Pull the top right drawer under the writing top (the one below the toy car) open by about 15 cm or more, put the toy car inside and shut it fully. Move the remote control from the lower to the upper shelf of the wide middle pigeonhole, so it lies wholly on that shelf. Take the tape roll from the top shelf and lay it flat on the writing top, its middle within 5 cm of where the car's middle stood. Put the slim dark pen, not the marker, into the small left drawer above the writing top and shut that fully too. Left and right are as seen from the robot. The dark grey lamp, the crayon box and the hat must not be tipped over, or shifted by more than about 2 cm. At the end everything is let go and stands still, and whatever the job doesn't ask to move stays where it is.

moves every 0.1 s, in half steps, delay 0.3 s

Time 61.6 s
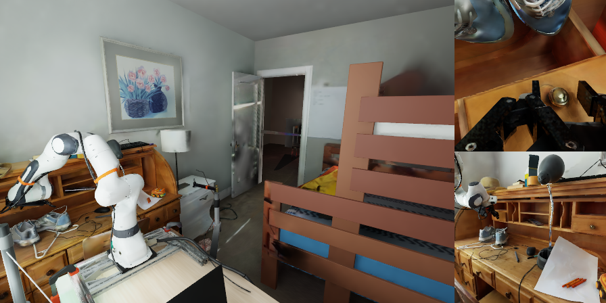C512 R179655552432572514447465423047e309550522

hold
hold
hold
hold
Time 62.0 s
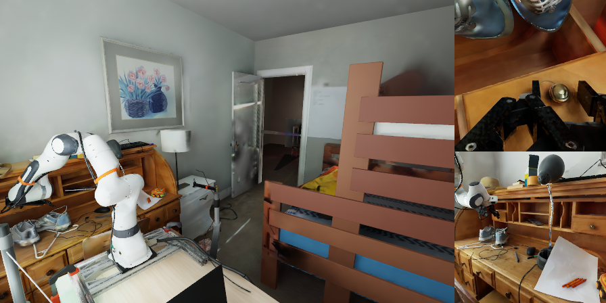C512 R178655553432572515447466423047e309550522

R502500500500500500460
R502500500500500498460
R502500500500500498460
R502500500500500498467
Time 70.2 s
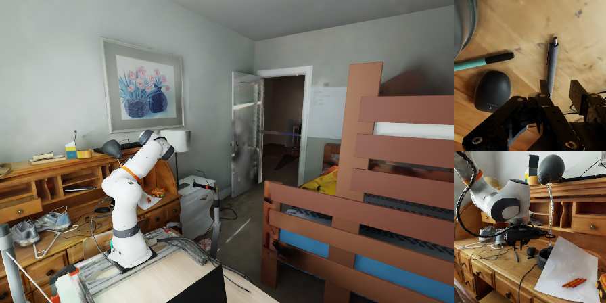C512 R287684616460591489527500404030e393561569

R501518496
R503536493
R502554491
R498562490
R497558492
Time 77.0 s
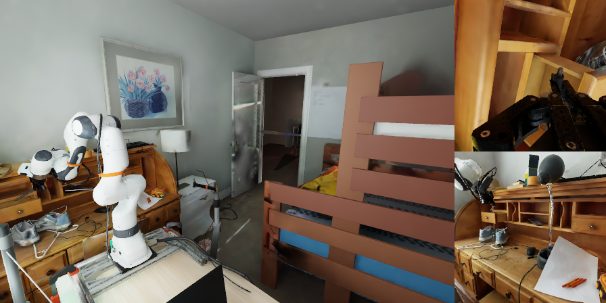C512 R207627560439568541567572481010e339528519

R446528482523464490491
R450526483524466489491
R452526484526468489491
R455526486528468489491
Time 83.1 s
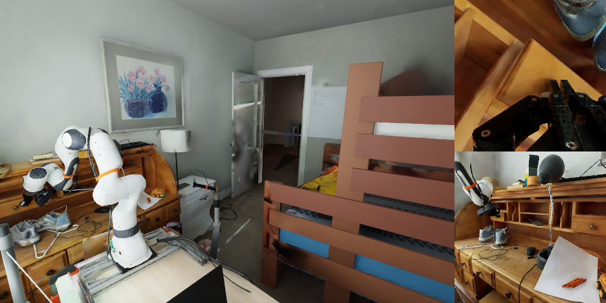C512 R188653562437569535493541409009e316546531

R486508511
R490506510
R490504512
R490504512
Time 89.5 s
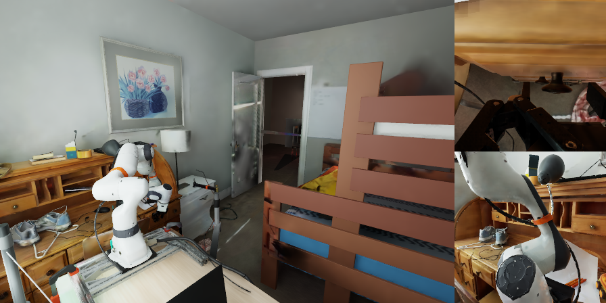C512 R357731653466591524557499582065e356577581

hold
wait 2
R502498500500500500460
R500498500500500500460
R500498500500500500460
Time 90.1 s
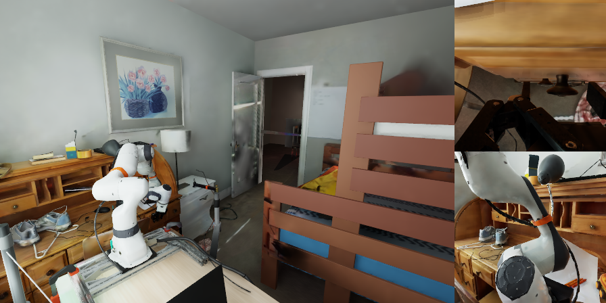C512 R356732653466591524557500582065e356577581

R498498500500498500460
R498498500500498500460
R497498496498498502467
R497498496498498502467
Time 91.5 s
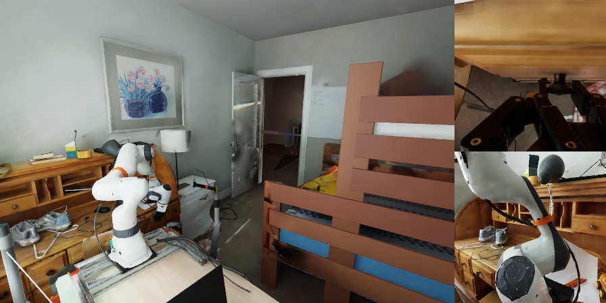C512 R357732653466591524558500582034e357577581

R640498399
R643498396
R642498396
R636498402
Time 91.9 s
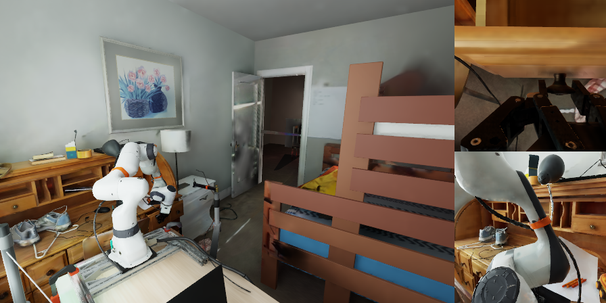C512 R367732646464590524557501582034e362574580

R631498405
R613498418
R595498430
R564500451
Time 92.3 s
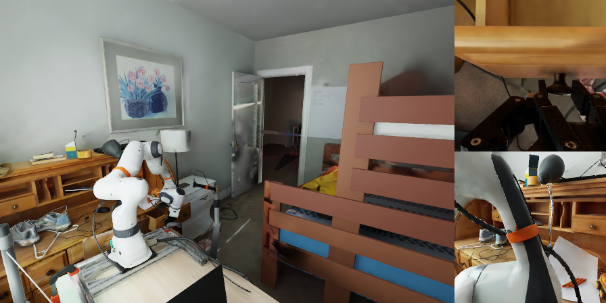C512 R385732633464590523557502582034e371571579

R539500468
R523500480
R516500485
R514500485
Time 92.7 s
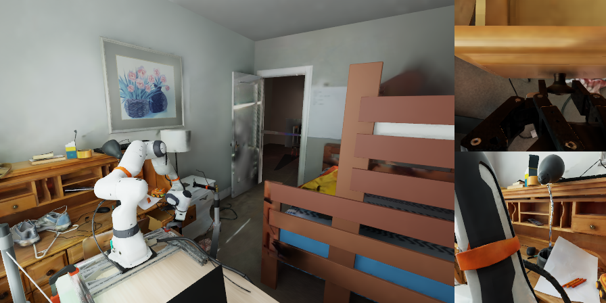C512 R396731625463590524558502582034e377570578

R514500485
R514500485
R514500485
R512500488
R510500488
R508500490
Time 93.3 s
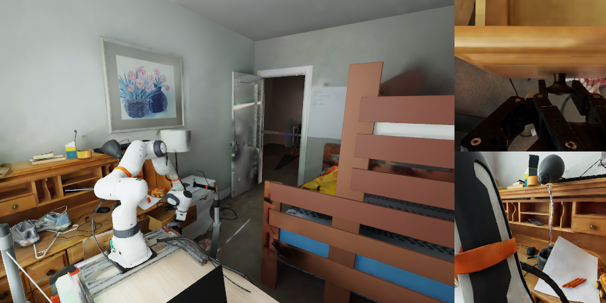C512 R398731624464590524558501582034e378570578

R508500490
R508500490499498496517
R508500490499498496517
R505500493501498496517
R498498500502498498509
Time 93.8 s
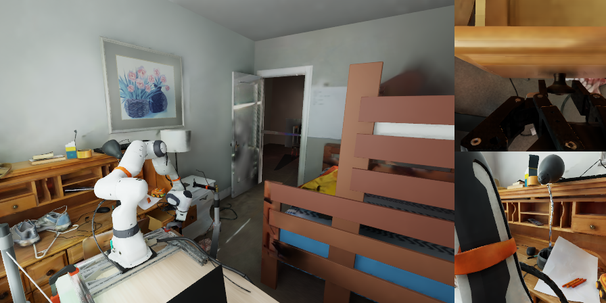C512 R398731624464590524558501582034e378570578

R490496510
R488496514
R490496514
R496496511
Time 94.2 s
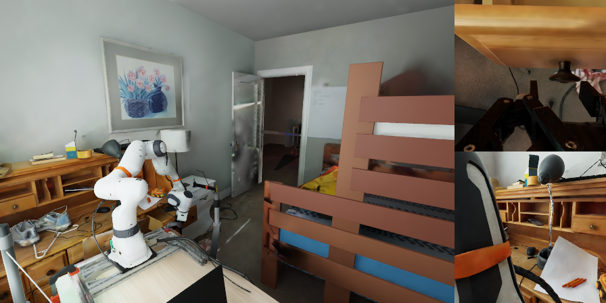C512 R400732621466591523557501583051e377570578

R500496510
R501498508
R501498504
R509478496
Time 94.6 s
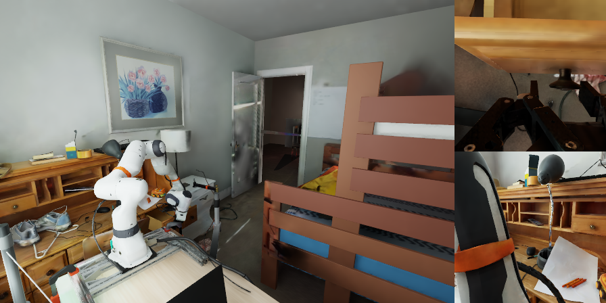C512 R399732622466591523556500583050e376570578

R518454488
R517412495500502502511
R514376501498500502511
R495346519497500505525
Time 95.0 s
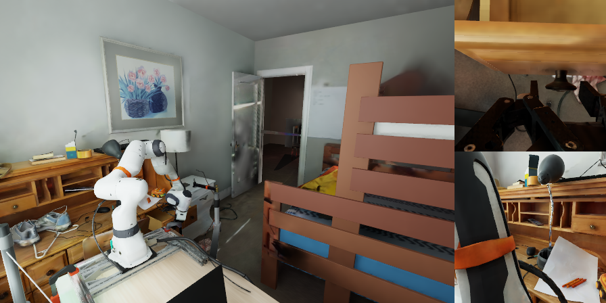C512 R399731623466591524557499582050e376568578

R478328535497500505516
R451336552496496503524
R430352562496494501514
R409386578495488497512
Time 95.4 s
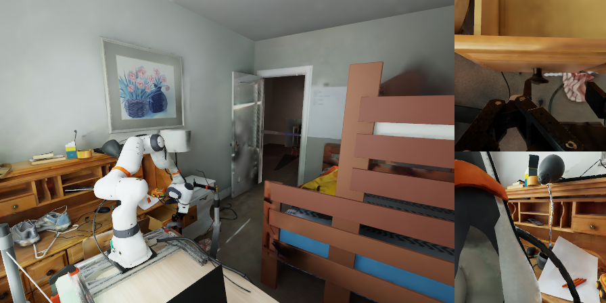C512 R404719626468591526557497582063e376560573

R399414590497486492506
R395442605497484486500
R398458617499482484500
R399468626501480482500
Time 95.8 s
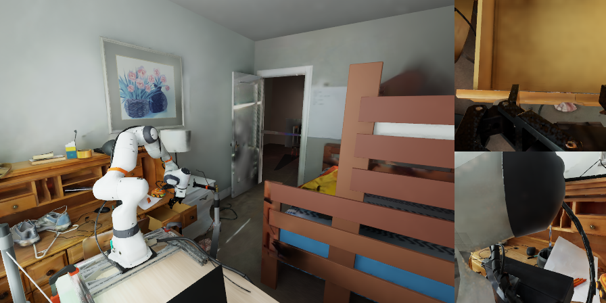C512 R397695639468591527555494583087e370547563

R405474634500480480500
R410480639500482478500
R410486643500482478500
R411488647500482476500
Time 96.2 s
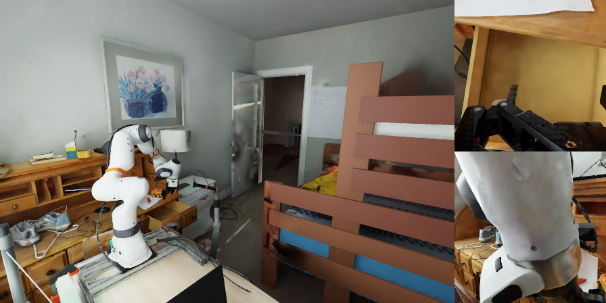C512 R376682659470591527544488589089e361545562

R409490647500480476500
R410492643500482478500
R414494638498482478500
R433502612496484480500
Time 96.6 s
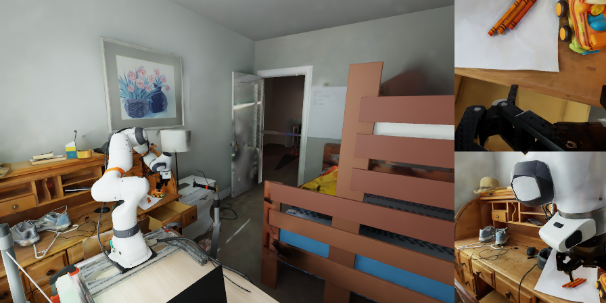C512 R360674680476593529534480592089e353551566

R452508590495488483500
R478518557494492487500
R496524531492496489500
R504526511492498489500
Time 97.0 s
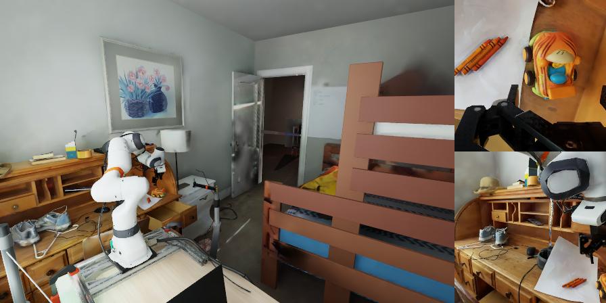C512 R346669699480593531524475594089e347561571

R507524503490500492500
R506522497491500494500
R505520495491500494500
R505518495493500495500
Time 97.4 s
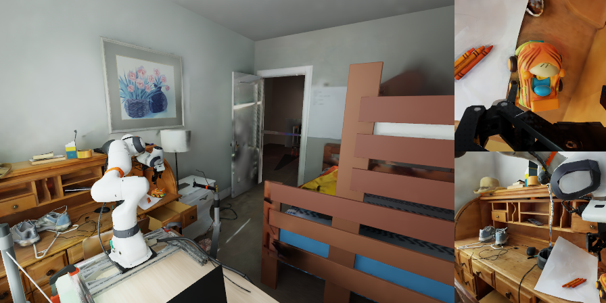C512 R343669705482593531521473594089e346567574

R502514498495500495500
R500508498
hold
hold
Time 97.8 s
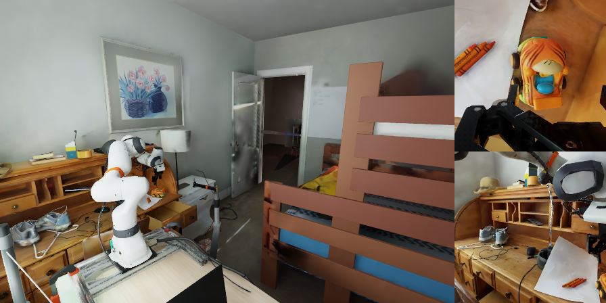C512 R344671704484595528521476595089e345569575

R500496498
R502496498
hold
hold
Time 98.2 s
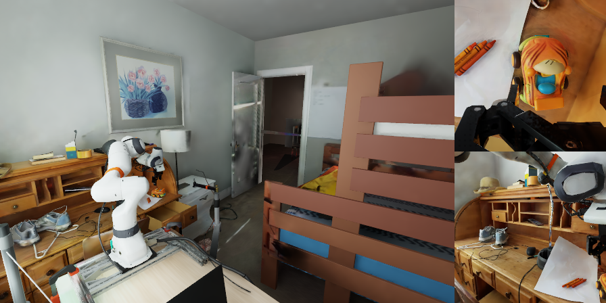C512 R344672704485595527520476595089e345570575

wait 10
R496520503500498502500
R496540509500494502500
R493564516500492502500
R493584526502488502500
R494586534502490502500
R495580542504492501500
R492570546506494501500
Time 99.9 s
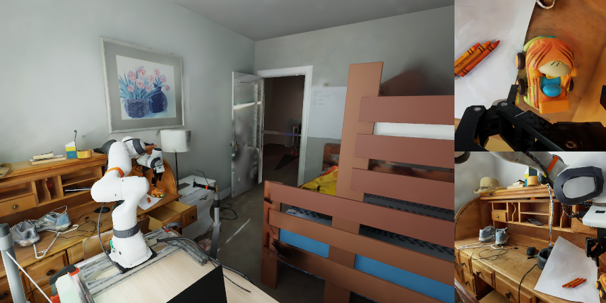C512 R343675703484595525519478596089e345572576

R490564547509494502500
R488560545509494502500
R488560543509496502500
R493546540509498502500
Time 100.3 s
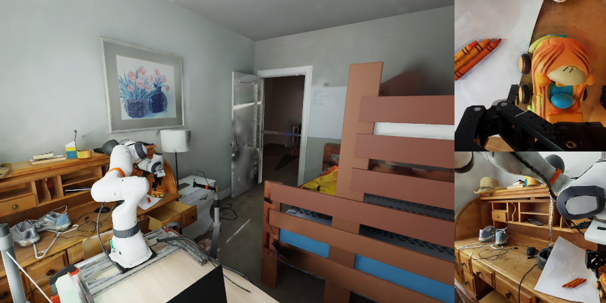C512 R343686705484596523516479596089e346579579

R494532536509498502500
R498520531507500503500
R497512529507500505500
R497510525507500505500
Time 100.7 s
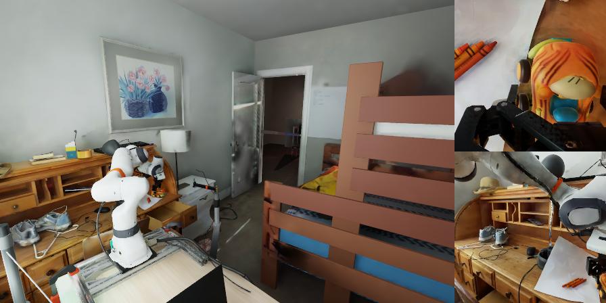C512 R341692706484596523515479597089e347586581

R498512523507500503500
R497514519505500503500
R497512515
R498506511
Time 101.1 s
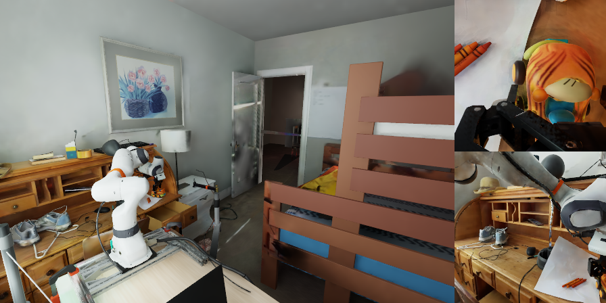C512 R341692708484596524514478597089e347588582

R497500507
R498496502
R500496498
R499496496
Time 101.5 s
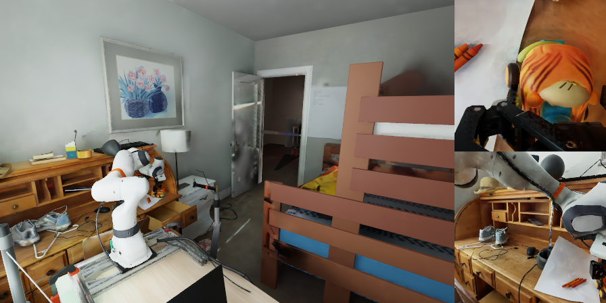C512 R341695710483595526515477596089e348591582

R501498496
R501498496
R501498496
R501498496
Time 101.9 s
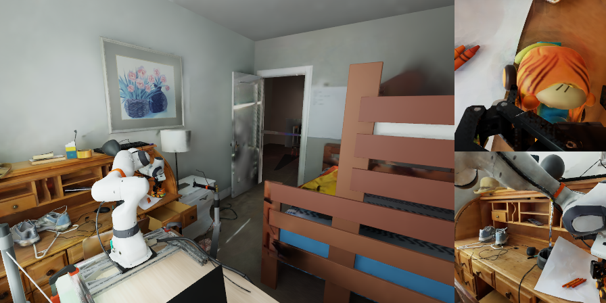C512 R341694711483595526515476596089e348591582

R501498496
R501498496
R501498496
R501498496
R501498496
R501498496
R501498496
R501498496
R499498496
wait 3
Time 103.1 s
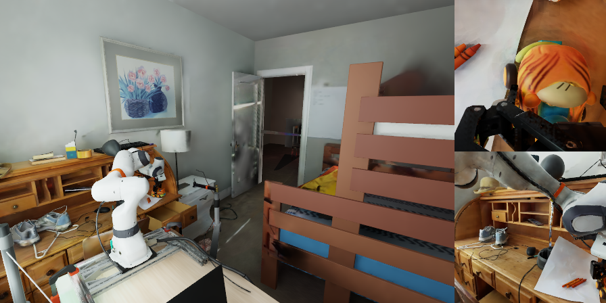C512 R341694711483595526515476596089e348591582

hold
hold
hold
hold
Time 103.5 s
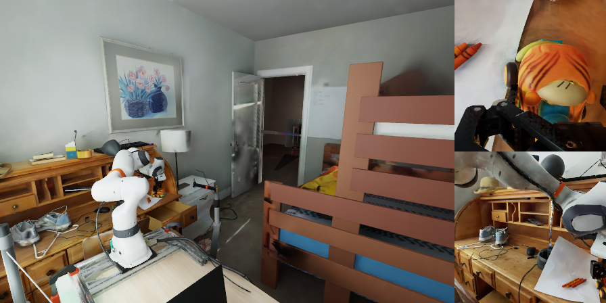C512 R341694710483595526515476596089e348590582

hold
hold
R502500502500500500460
R502500502500500500460
R502500502500500500460
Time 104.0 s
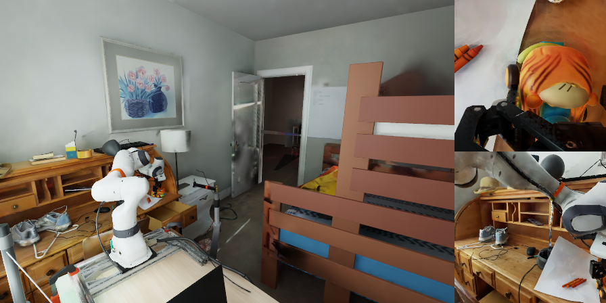C512 R341694710482595526515477596089e348590582

R502500502500500500460
R502500502500500500460
R502500502500500500460
R502500502500500500460
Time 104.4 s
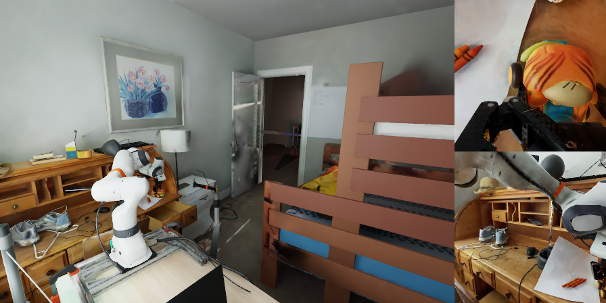C512 R341694710482595526515477596073e348590582

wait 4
R502478498
R499456492
R508440478500502500490
R520432464500504500490
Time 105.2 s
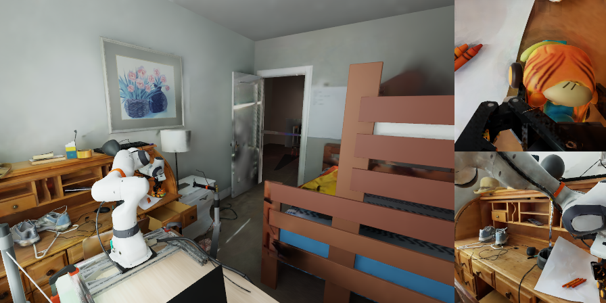C512 R341694710482595526515477596073e348590582

R552446427500512498490
R580464396500518498490
R602480367498522498490
R612488349498524498490
